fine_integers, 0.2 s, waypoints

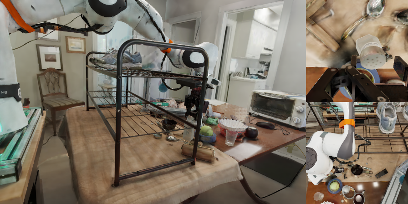R 734 -69 116, -14 2 -99, 0 100 2, 64. Camera 201 -661 358, 45 86 -23, 89 -45 7
73358,-6925,11613,27,-30061,-267,6415

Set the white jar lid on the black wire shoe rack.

73144,-6985,11583,-37,-30034,-149,6331
